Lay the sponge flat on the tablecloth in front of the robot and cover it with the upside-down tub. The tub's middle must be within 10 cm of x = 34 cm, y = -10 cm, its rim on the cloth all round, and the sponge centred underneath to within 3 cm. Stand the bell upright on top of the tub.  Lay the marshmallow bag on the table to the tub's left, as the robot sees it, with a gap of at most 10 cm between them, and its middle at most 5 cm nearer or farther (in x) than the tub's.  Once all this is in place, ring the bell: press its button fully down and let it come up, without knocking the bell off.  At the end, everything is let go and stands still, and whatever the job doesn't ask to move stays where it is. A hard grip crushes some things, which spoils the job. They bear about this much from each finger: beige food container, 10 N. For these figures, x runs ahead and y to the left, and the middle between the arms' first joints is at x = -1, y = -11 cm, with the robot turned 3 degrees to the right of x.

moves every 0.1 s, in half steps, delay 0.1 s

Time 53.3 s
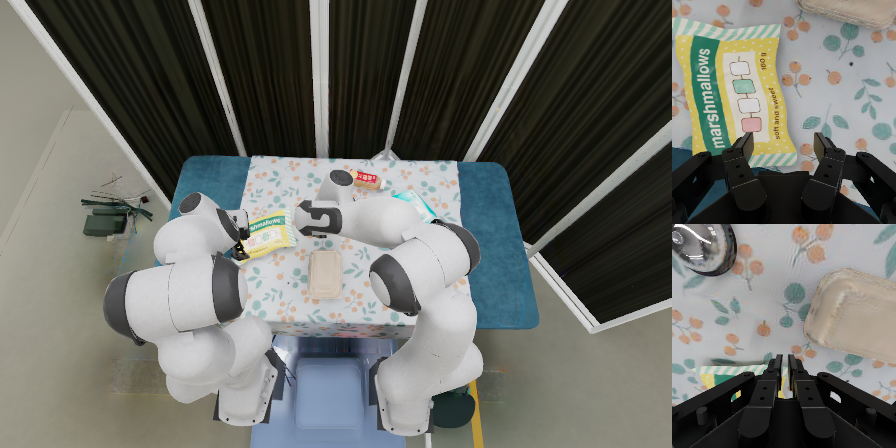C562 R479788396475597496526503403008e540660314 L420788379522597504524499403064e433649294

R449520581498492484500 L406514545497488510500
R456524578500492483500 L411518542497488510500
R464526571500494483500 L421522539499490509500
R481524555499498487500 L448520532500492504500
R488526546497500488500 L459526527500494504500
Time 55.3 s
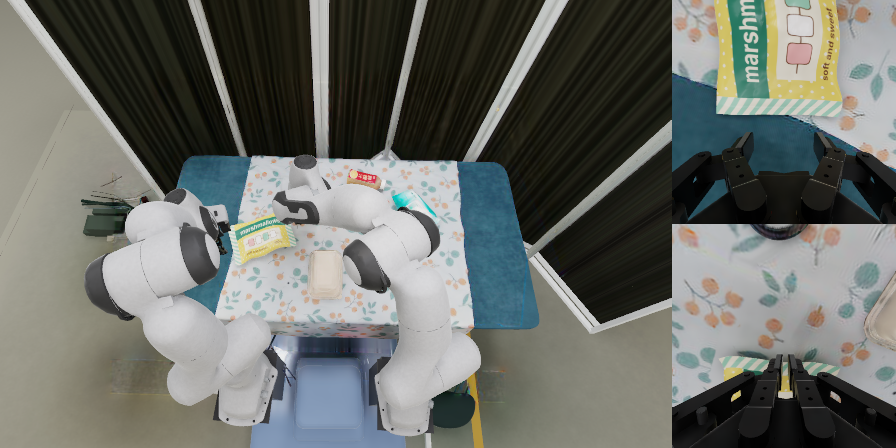C562 R466796411486599495536501407008e529674328 L399797386513599504534499406064e419653307

R506508510 L494508507
R504504505 L497506503
hold
hold
R501496497 L499496498
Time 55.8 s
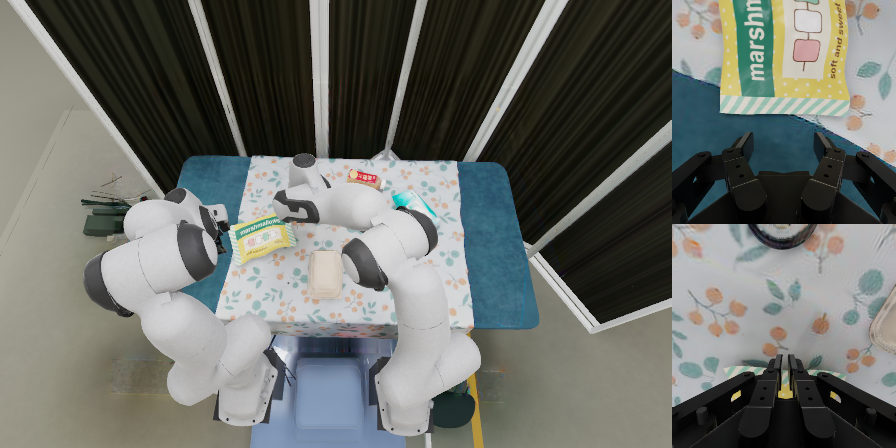C562 R466798412488599495535499406008e529676329 L398799387513599504534500406064e418654309

R501496497 L499496498
R501496497 L499496498
R501498497 L501496497
R501498497 L501496497
R501498497 L501496497
R501498497 L501496497
R501498497 L501496497
R501498497 L501496497
R501498497 L501496497
R501498497 L501496497
R501498497 L501496497
R501498497 L501496497
R501498497 L501496497
R501498497 L501496497
R501498497
R501498497
R501498497 L503500497
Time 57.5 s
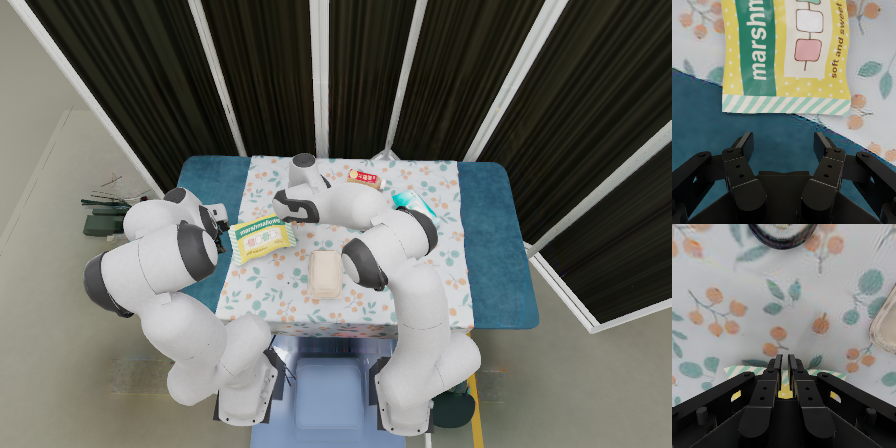C562 R466798412488599495535499406008e529676329 L398798388513599505534500406064e418654308

R501498497 L502500495
R503498497 L502502495
R503508497 L502512495
R503516497 L502524495
R504530498 L501538497
R503536501 L500548500
R500538504 L498552505
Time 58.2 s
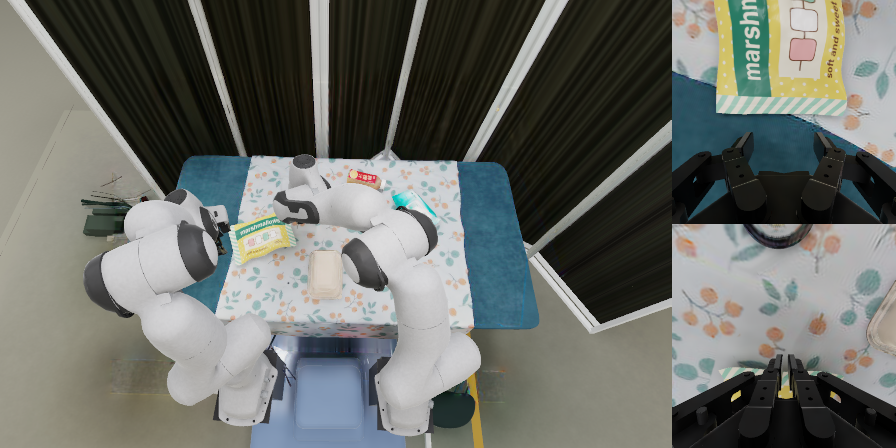C562 R467799411489599494535498406008e529676329 L399800386512599504534499406064e417654309

R497540510 L497554510
R494542513 L496552510
R493542516 L496550512
R493540516 L494546513
R493540516 L494544513
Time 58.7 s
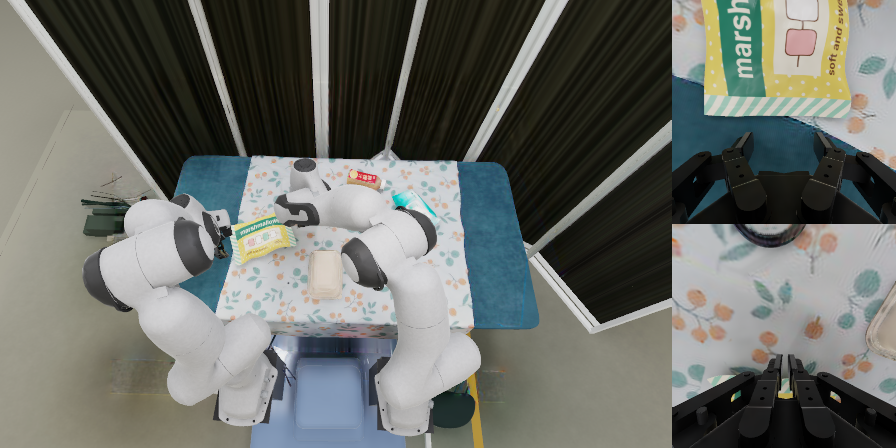C562 R468803410489599493535497406008e529677330 L399805385513599504534499406064e415656312

R492538518 L495542515
R492534518 L495538515
R492530518 L496534517
R492526518 L496528517
R492522518 L496526517
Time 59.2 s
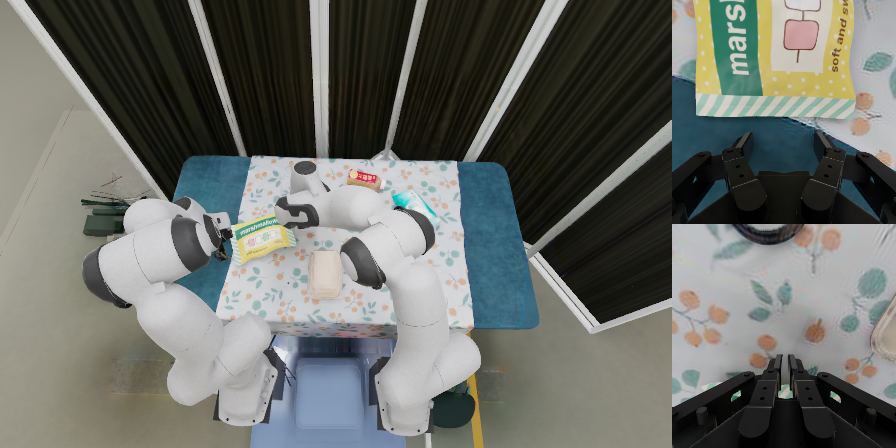C562 R468805410489599493534497406008e528678331 L399808385513599504534499406064e413657314

R492522518 L496524517
R493520516 L496524517
R494516513 L498522516
R496508510 L497518514
R497500508 L498510512
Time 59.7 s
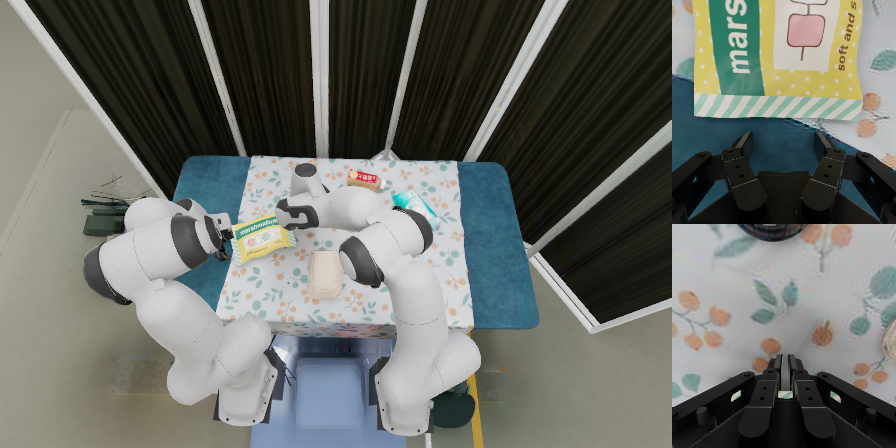C562 R467808411488599495534499406008e528680332 L399810386512599504534500406064e412658316

R498496505 L499502507
R501494502 L499496503
R502496499 L500494500
R503498497 L501494497
R502498495 L500494496
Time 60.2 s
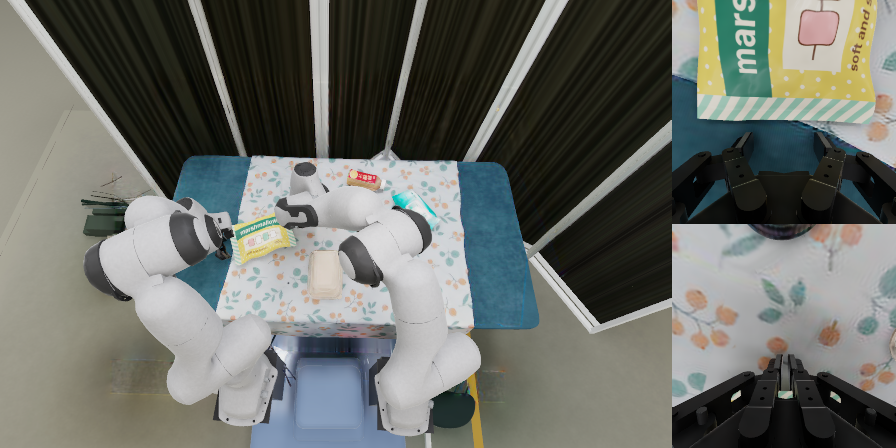C562 R466808412488599495535500406008e527681332 L398811387513599504534500406064e411660318

R502498495 L500494496
R502498495 L500494496
R502498495 L500494496
R502498495 L500494496
R502498495 L500494496
R503498497 L500494496
R503498497 L500494496
L500494496
L502496495
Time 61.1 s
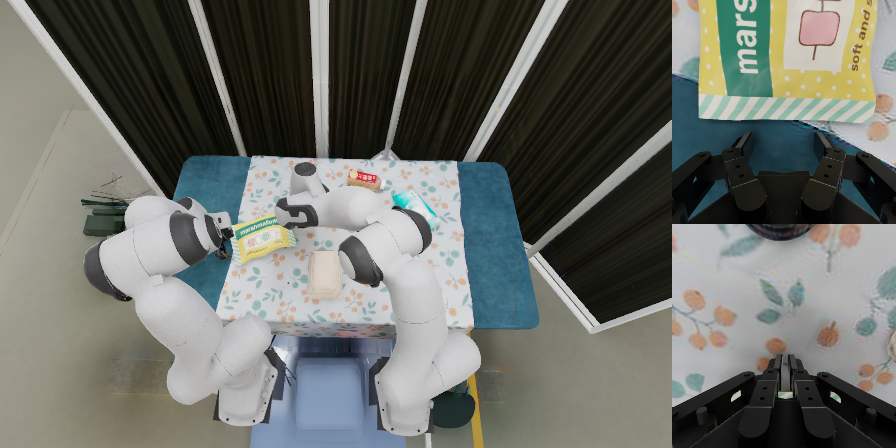C562 R467808412488599495535499406008e527681333 L398811388513599505534500406064e411660318

L501498493
L503500492
L503500492
L502500495
hold
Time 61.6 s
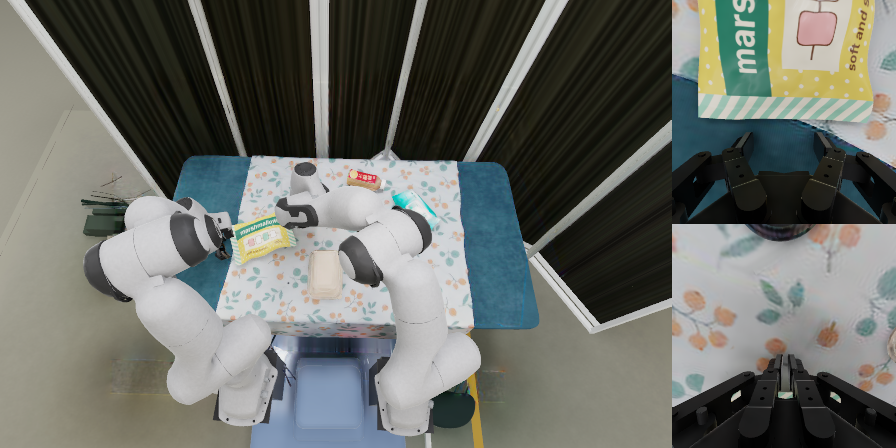C562 R467808412488599495535499406008e527681332 L398811387513599504534500406064e411659317

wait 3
R491498495 L508500503
R484498493 L514500507
R475498491 L519502510
R469500489 L524502512
R467500492 L525502514
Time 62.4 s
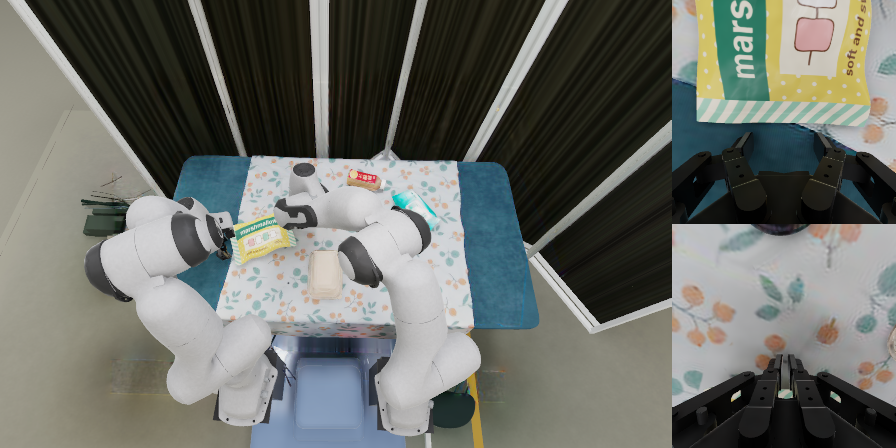C562 R465808411488599495536499407008e527681332 L400810387513599504534499406064e412659317

R467500494 L523502514
R466500496 L521502515
R465500499500506500500 L519502516
R462500498500506500500 L522504517
R458502498 L527504519
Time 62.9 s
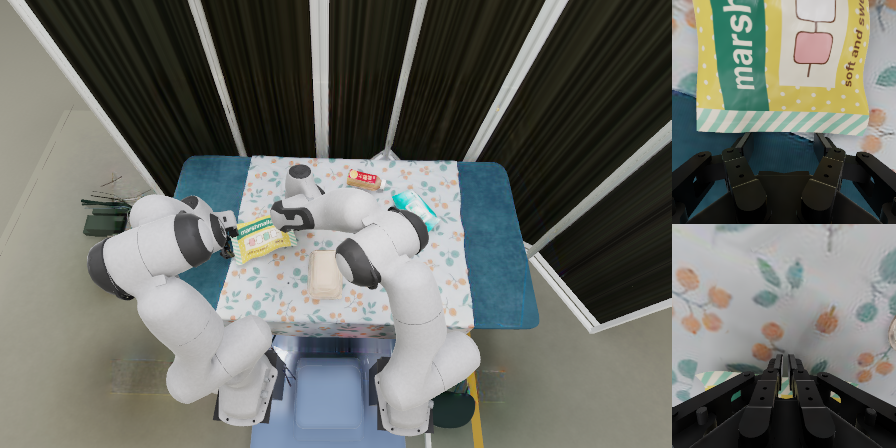C562 R463808409488599495537499407008e526681332 L403810388513599504535499406064e413659318

R455502497 L530504520
R450502494 L533504523
R446504494 L536504524
R441504494 L538504525
R443504493 L538504525
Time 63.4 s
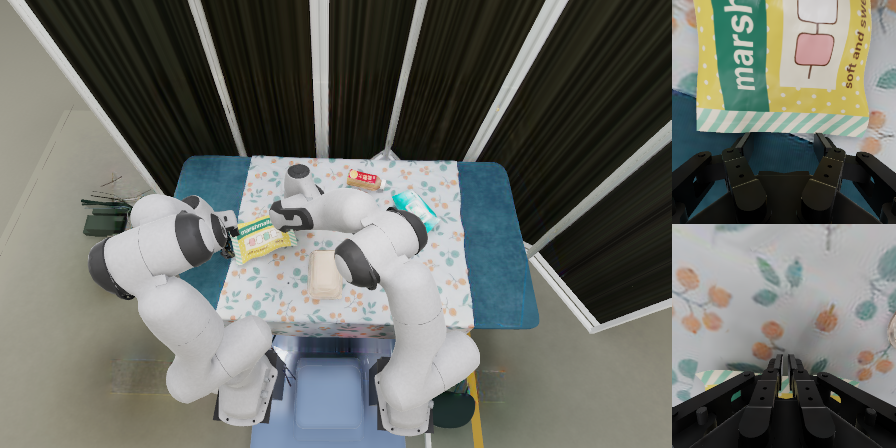C562 R463808409489599495536499407008e525681331 L403811388512599503536499407064e413659318

R443504493 L538504525
R443506493 L538504525
R443506493 L538504525
R443506493 L538504525
R443506493 L538504525
R443506493 L538504525
R443506493 L538504525
R445496492 L535494522
R448488493 L532486521
R449476491 L532474520
R450464488 L533462517
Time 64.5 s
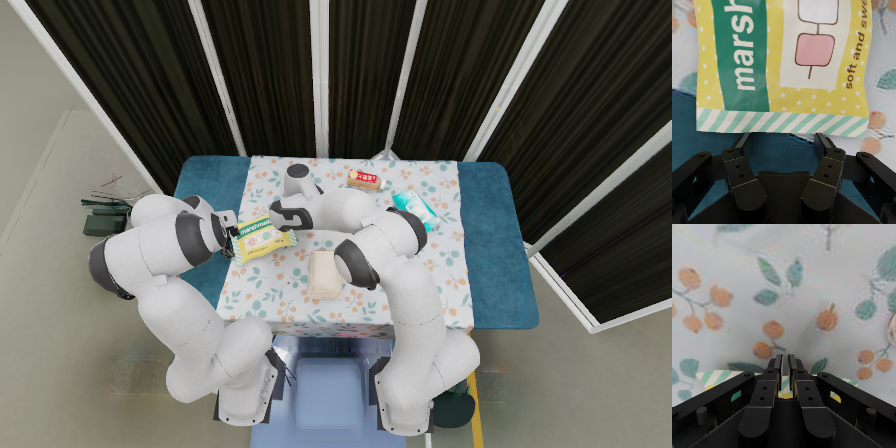C562 R462807410489599495536499407008e525680331 L403810388512599504536499407064e414658317

R450454484 L535452512
R452446483 L536446509
R452458483 L538460508
R454472482 L540474508
R454488482 L540490508
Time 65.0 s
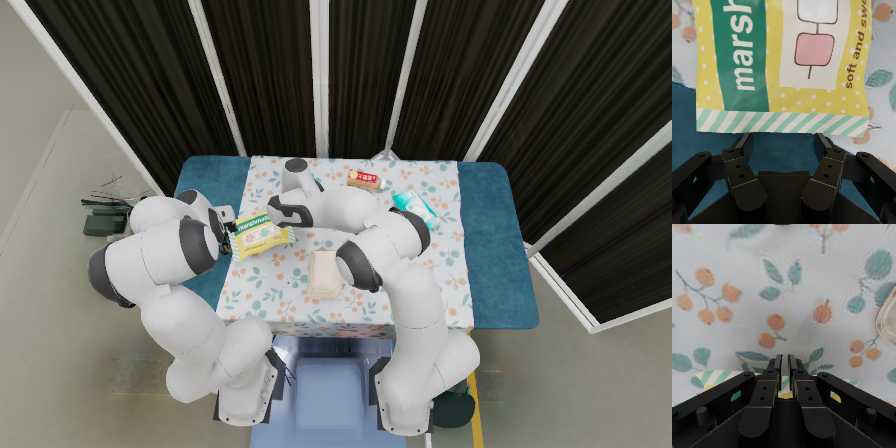C562 R462800410490599495536499407008e526678329 L402802389510599504535500406064e417656313

R456496481 L541498509
R456500481 L541502509
R455500484 L539502512
R455498484 L540500514
R455498484502504504500 L540500514
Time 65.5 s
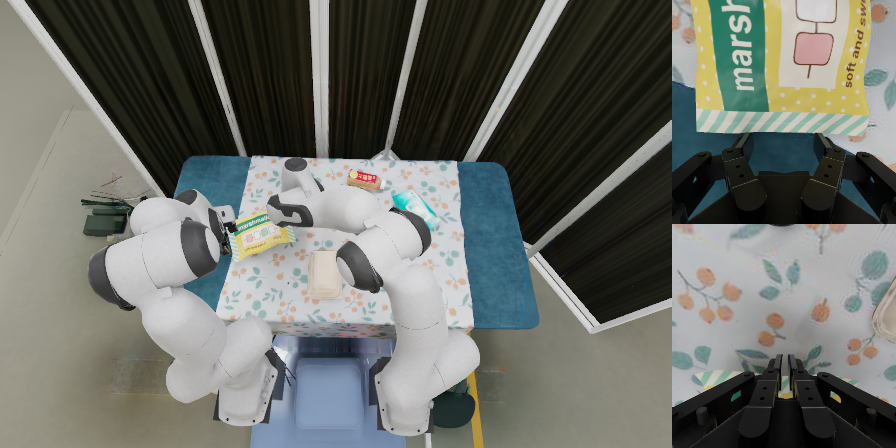C562 R462800409490599494536498407008e526677328 L402802388510599503535500406064e418655311

R455498484502504504500 L540500514
R449490475502504504500 L543494511
R444484469502504504500 L547486505
R443480445502510504500 L545482493502506495500
R444478426502514504500 L541480479502512495500
R445482401502520504500 L538484467502520495500
R445484386502524506500 L537488459502526495500
R445488401505520507500 L538492467502522495500
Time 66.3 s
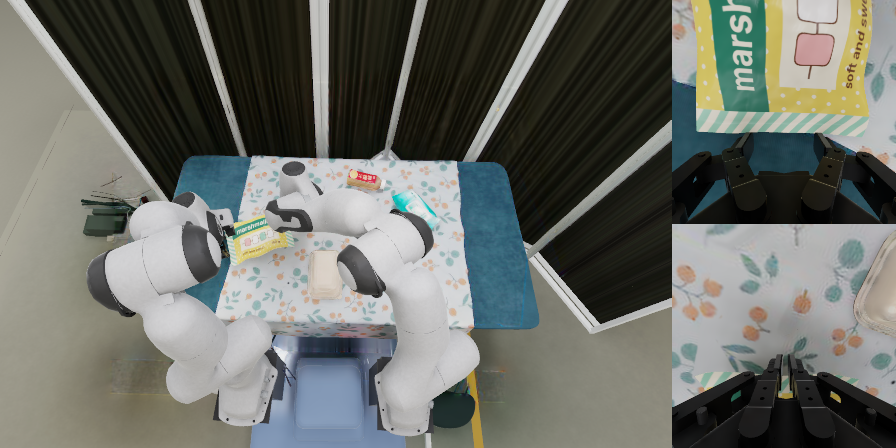C562 R461798400491599494529497404008e526673324 L400800382509600503531500405064e420653307

R444490400506520509500 L540496466501524493500
R442490399506522509500 L542498466503526492500
R441490412504520509500 L544500471503524492500
R438490406504522509500 L544504465501524493500
R432488402505524511500 L544506460502526495500
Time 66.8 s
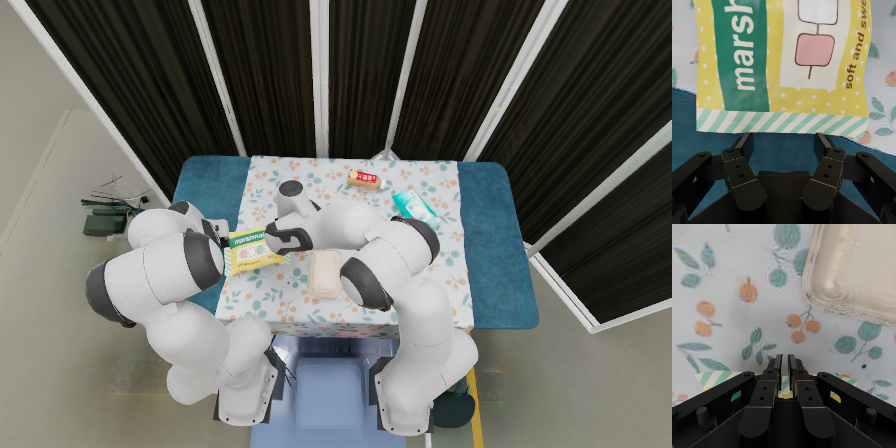C562 R462799385493600495519496402008e527666316 L399800374510599501520499402064e422651303

R433488419505522513500 L544504471502522495500
R428492419507522512500 L546512469502524495500
R427494422507522512500 L546518469502524495500
R426494439507518512500 L547518477502520495500
R424500447507516512500 L546526479501520493500
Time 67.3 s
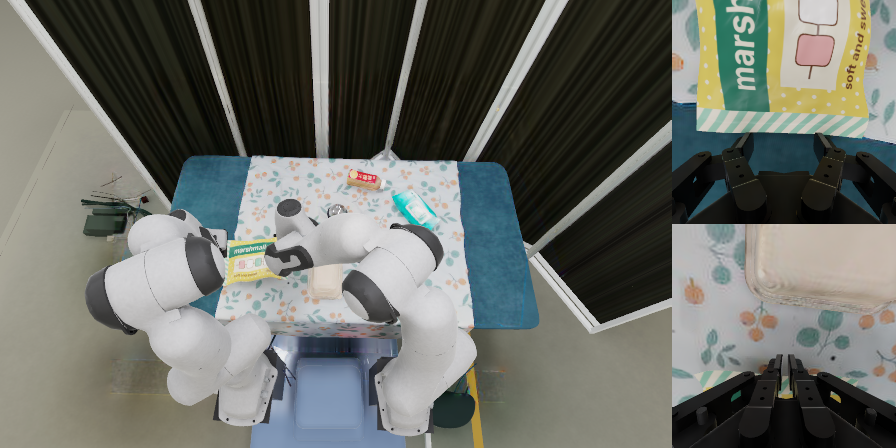C562 R462801370493600496508496400008e527662310 L398801367510599501510500400064e423650301

R424504455508516514500 L545532484500518494500
R424504466508516514500 L545532488500518494500
R423506475506512515500 L546538490500514494500
R422506484506510515500 L545544493500512494500
R422506493508508514500 L543548495499510492500
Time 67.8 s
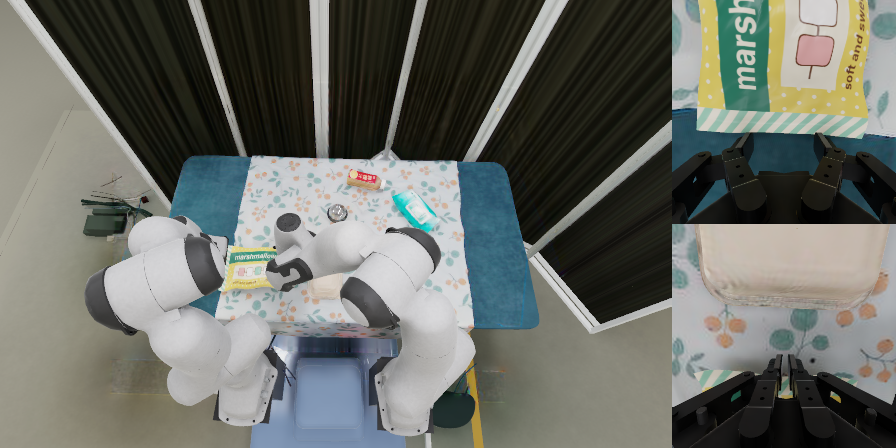C562 R462805363493600496502496400008e526662308 L398803364509600501503501400064e423651301

R422504499508506514500 L545546499499508492500
R421506502508506514500 L544546502496506491500
R421510506508504514500 L544546502496506491500
R419514507506506515500 L542548502497506493500
R419518507506506515500 L541548505499506492500
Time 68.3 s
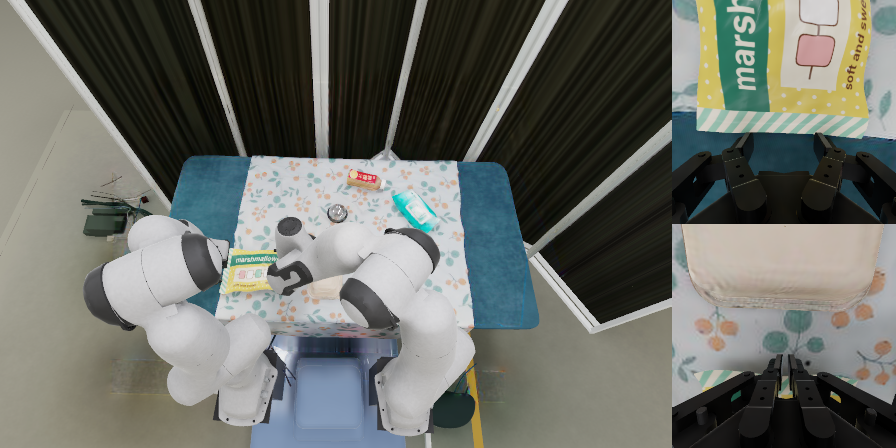C562 R463806362493600497502497400008e525662308 L399807363509600501503501400064e421651303

R419520507505504513500 L541546505497506493500
R419516507505504513500 L541542505497506493500
R419510507505504513500 L541536505497506493500
R418504510507504512500 L540530508497508493500
R418502510507504512500 L541528509497508493500
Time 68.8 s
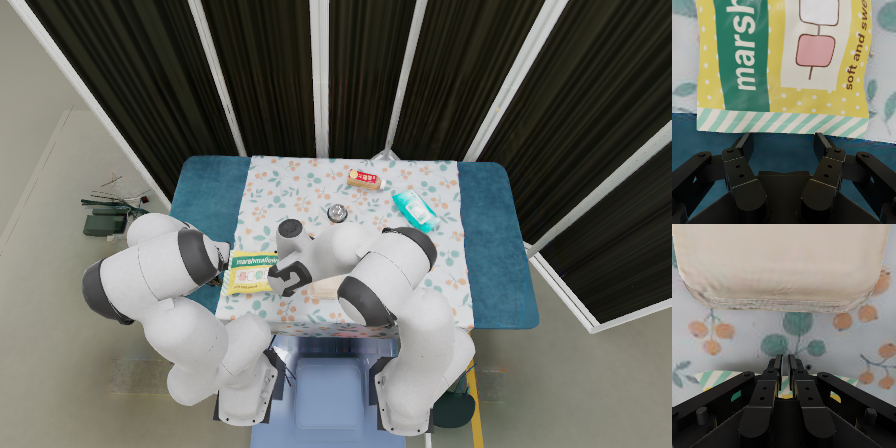C562 R463808362493600497501497400008e524663309 L399809362510600501503501400064e419652305

R418502510507504512500 L541526509497508493500
R418502510505504513500 L541526509497508493500
R418502510505504513500 L541526509497508493500
R418502510505504513500 L541526509497508493500
R432500508505504513500 L525524509497508493500
R445498509505504513500 L513524510497508493500
R473492509505504513500 L489518509497508493500
R501488508505504513500 L466512512497508493500
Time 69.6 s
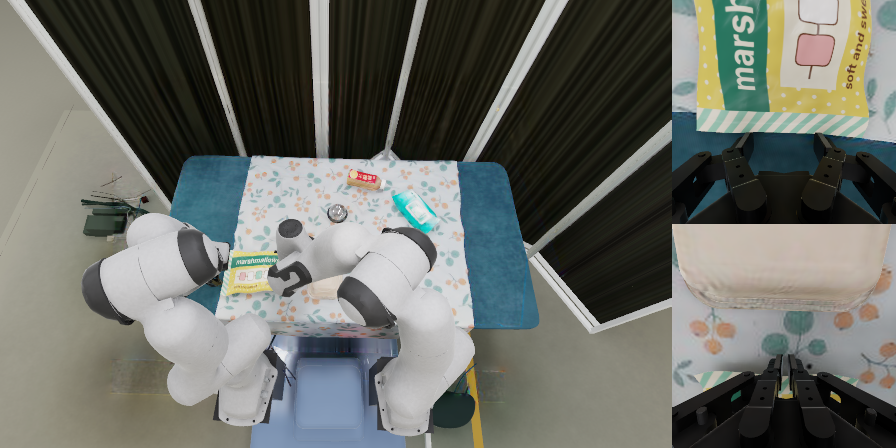C562 R462808362492600497501497400008e525662308 L398809362510600501503500400064e419652305

R509452507505502511500 L460480512500506494500
R517414504504502509500 L453450517500506496500
R522392521504502505500 L453414528501504497521
R529384534 L457384537502504499521
R537414554500500500540 L459384543504506500521
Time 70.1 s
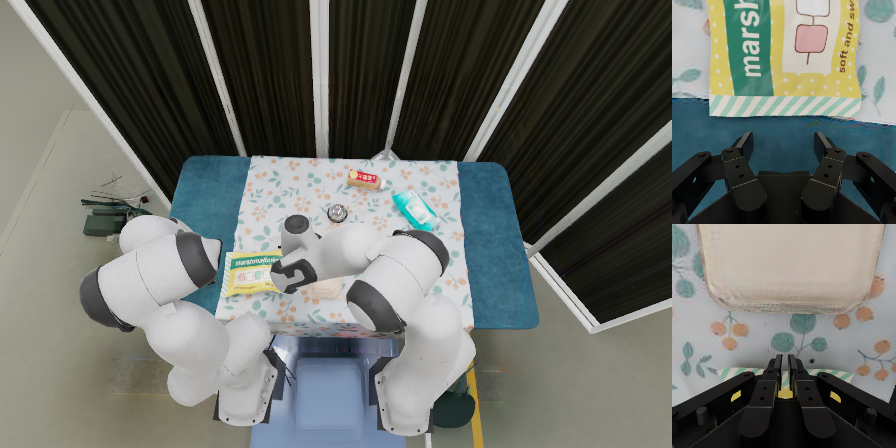C562 R465797365489599500500500400008e530659305 L393801363513599498502498400076e421651300

R546450572499500498540 L463398543504504500509
R549482584498500496540 L465420540
R546500592500500496540 L467442535
R541508596500500496540 L469456534
R535512598500500496540 L470462534
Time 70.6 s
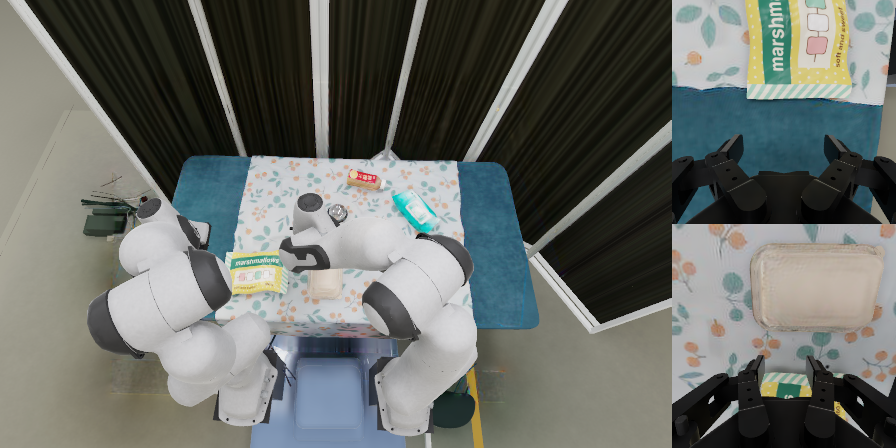C562 R477789377490600500499500400056e536655303 L389785368512599500501500400085e429648291

R533516603500498494529 L473468530
R532520606500498494517 L475470529
R533520608500498494506 L476472527
R534520609 L480480521
R535520609500498494500 L483488516
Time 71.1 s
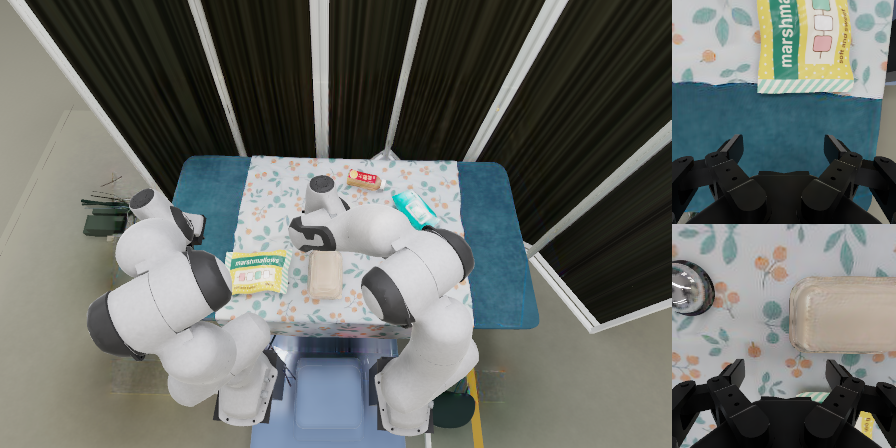C562 R486788392493600500499500400085e537658308 L386780372513599500501500400085e429648291

R536520611500498494500 L486492512
R536520611500498494500 L487496510
R536520611500498494500 L487496512
R535520609500498494500 L487496512
R537524608500498494500 L489496511
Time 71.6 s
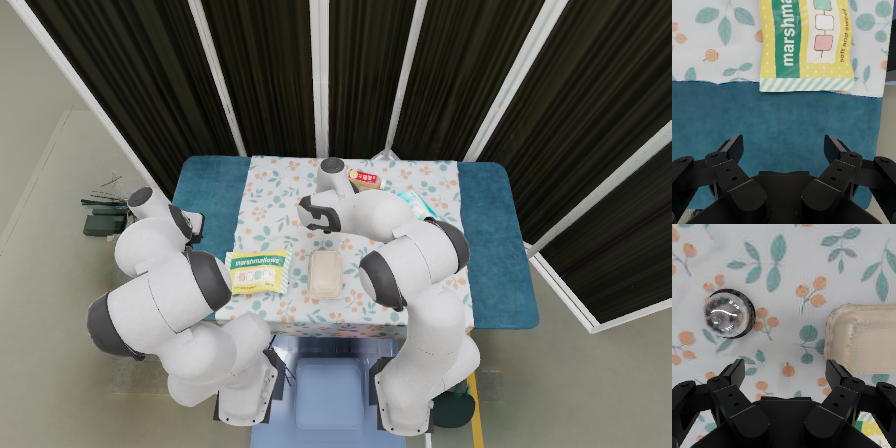C562 R495788408496600500499500400085e537662316 L385780372513599500501500400085e429648291

R533528603500498494500 L493500509
R529530594500498494500 L496502506
R516528571 L500506504
R509534559 L501508502
R506536552 L501508502
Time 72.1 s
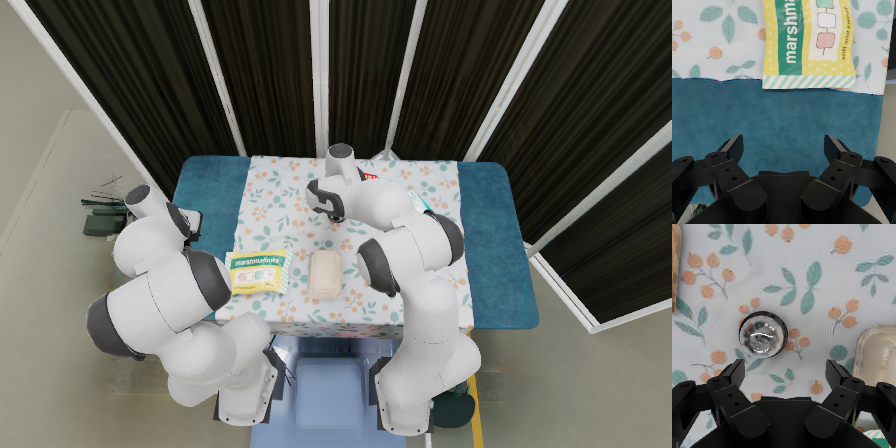C562 R502790419498600499499499400085e537667323 L384779373512599500501500400085e428648291

R506538547 L501508502
R508536546 L499506503
R507534543500500496500 L500504504
R502534538 L500502504
R499534535 L499500503
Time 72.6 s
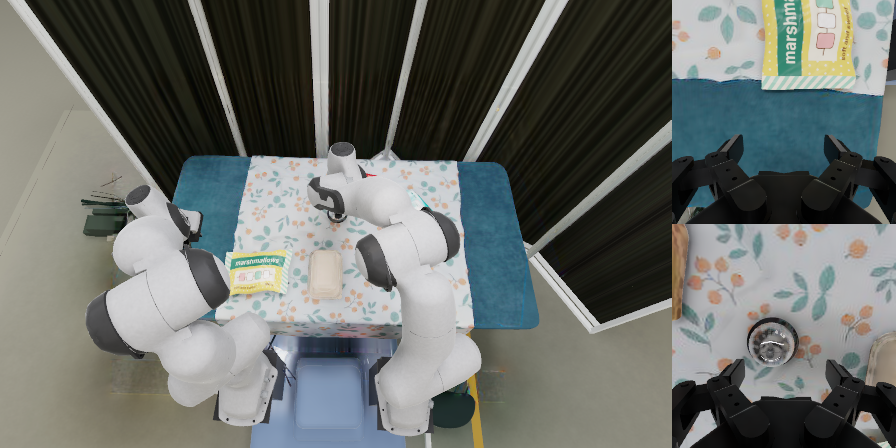C562 R504793423499600499499499400085e536670326 L385780373513599500501500400085e428648292

R498536531
R497536529
R499534529
R499528529
R497522529
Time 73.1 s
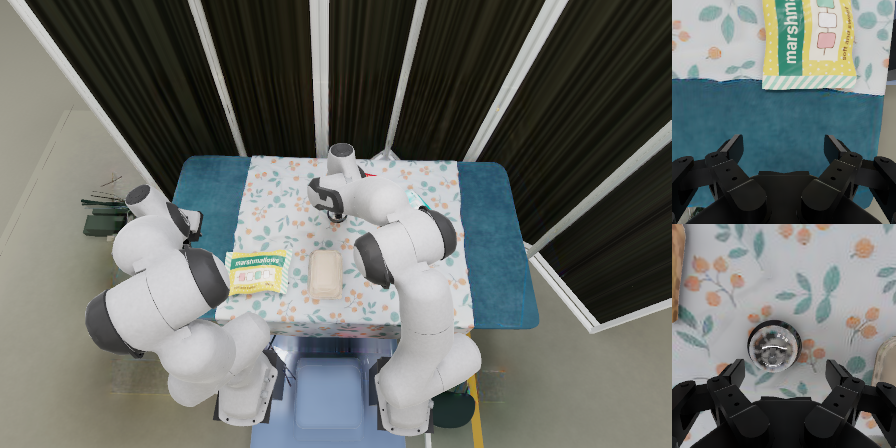C562 R504796424499600498499498400085e536672328 L385780373513599500501500400085e428648292

R496520528
R496518528
R496518523
R496516517
R496510510
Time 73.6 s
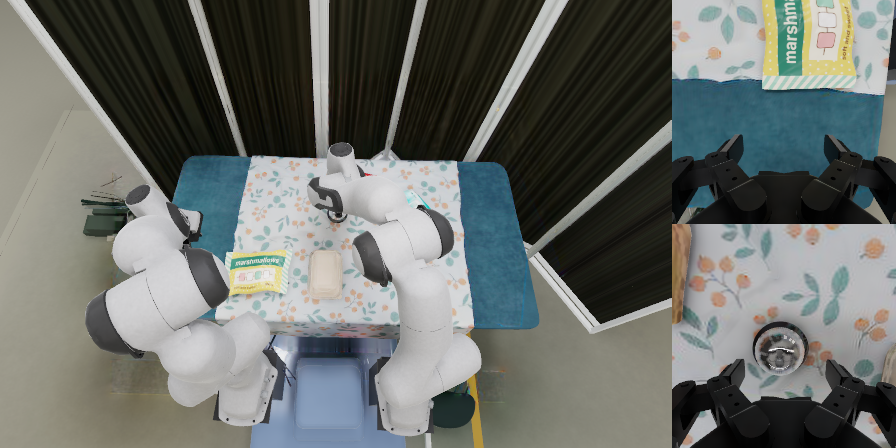C562 R504798427501600499500499400085e535674330 L385780373513599500500500400085e428648292

R495502504
R496496500
R497494497
R498494496
R500494496
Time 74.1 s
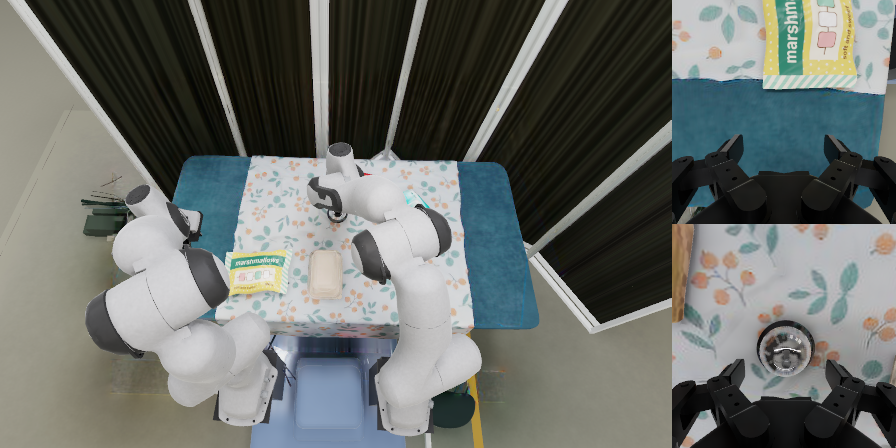C562 R503799428500600499500499400085e535675331 L384780373513599500500500400085e428648292

R502494495
R502494495
R502494495
R502494495
R502494495
R502496495
R502496495
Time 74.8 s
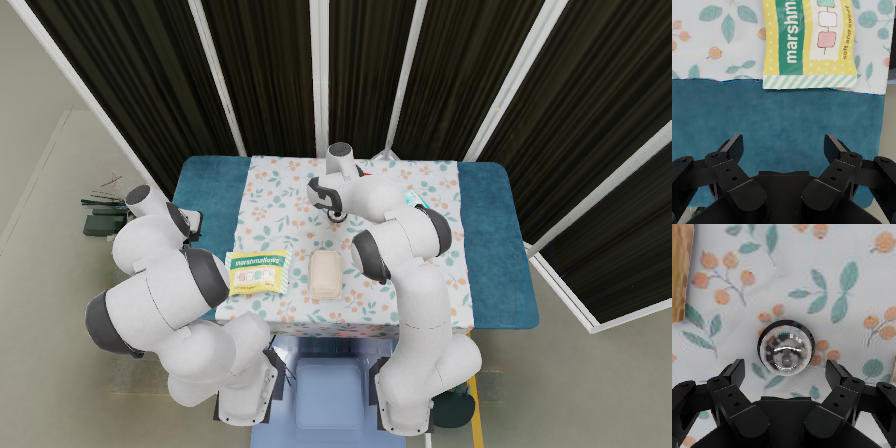C562 R503799428500600500500500400085e535675331 L384780373513599500500500400085e428648292

R503498492
R503500492
R501500493
R501500497
hold
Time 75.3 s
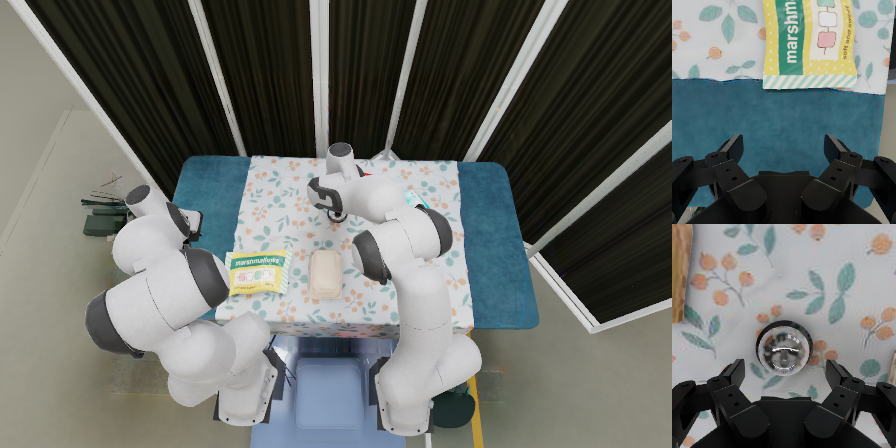C562 R504798427500600499500499400085e535675331 L384780373513599500500500400085e428648292

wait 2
R500512500
R500524500
R500534500
R499540503
R498542505
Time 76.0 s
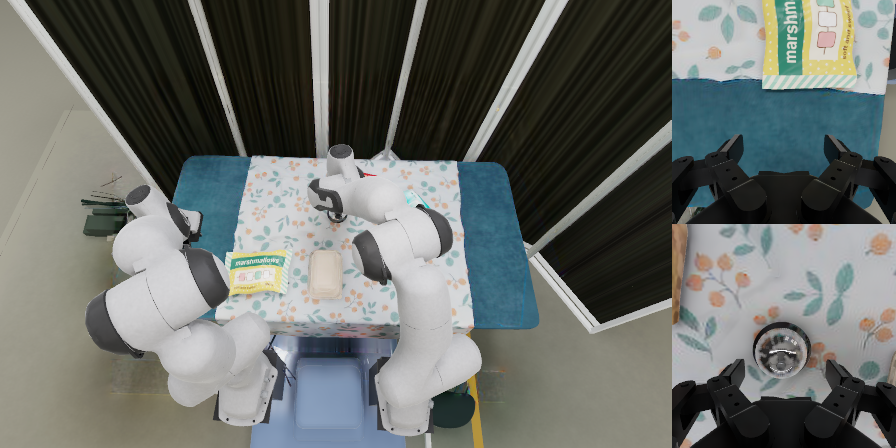C562 R504800426500600499500499400085e535675331 L384780373513599500500500400085e428648292

R496542510
R494538513
R494538513
R495536515
R495538515
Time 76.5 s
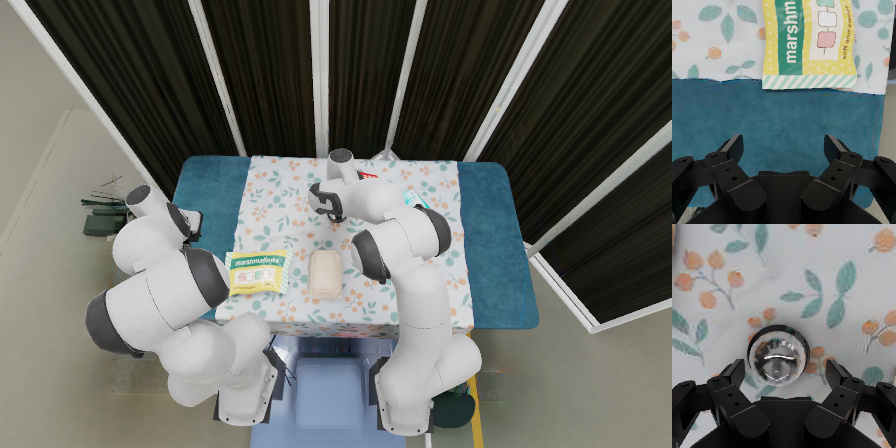C562 R504804425500600499500499400085e535676332 L384780373513599500500500400085e428648292

R495536515
R493530516
R493526516
R493522516
R493520516
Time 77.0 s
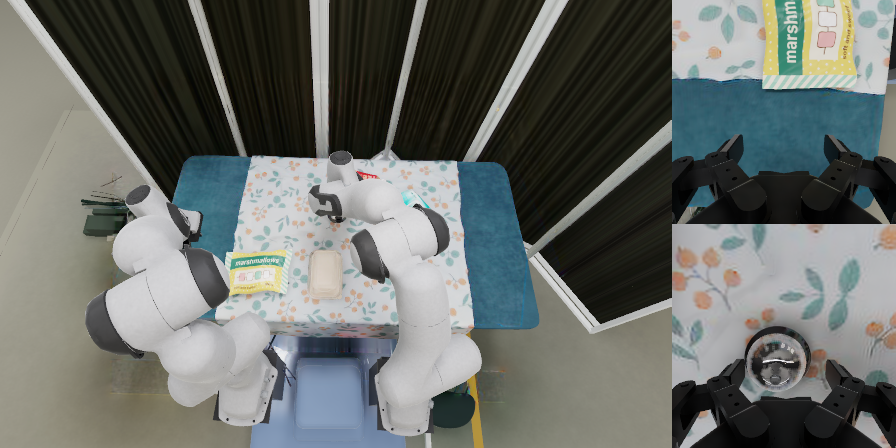C562 R505806425500600499500499400085e534677333 L384780373513599500500500400085e428648292

R493520516
R493518516
R495514515
R496508512
R497502508
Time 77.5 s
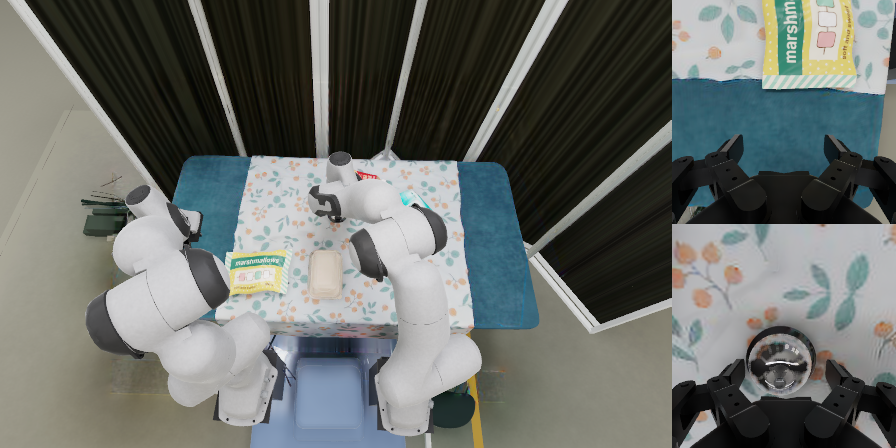C562 R504809427501600500500500400085e534679334 L384780373513599500500500400085e428648292

R499496503
R499494498
R500494496
R500496494
R501496493
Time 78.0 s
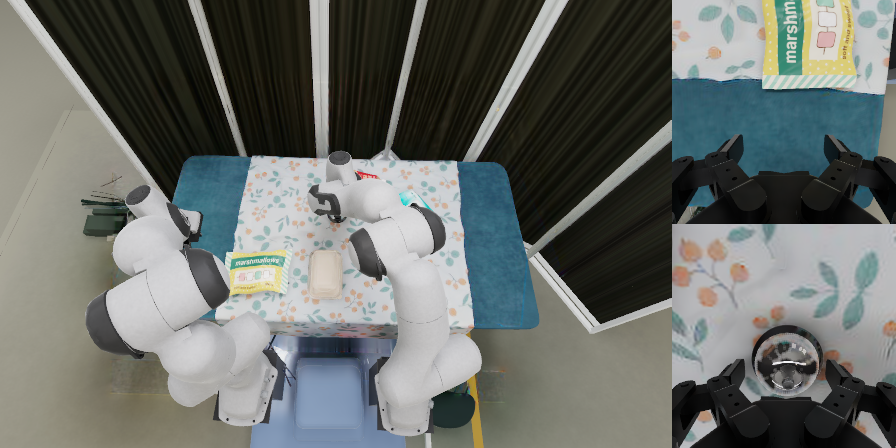C562 R504809428500600500500500400085e534680335 L384780373513599500500500400085e428648292

R501496493
R501496493
R501496493
R501496493
R501496493
R501496493
R500496494
R500496496
R500496496
R500496496
R500496496
R500496496
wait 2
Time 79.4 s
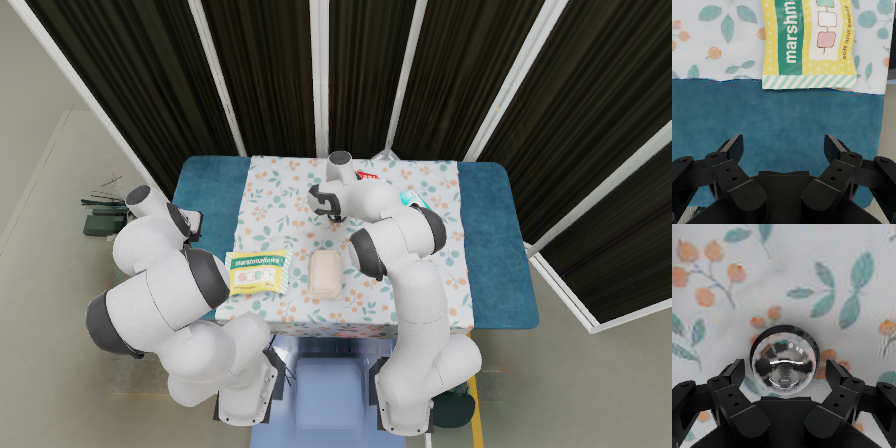C562 R504808427500600499499499400085e534679334 L384780373513599500500500400085e428648292

hold
hold
hold
hold
R501502502500498500460
R501502502500500500460
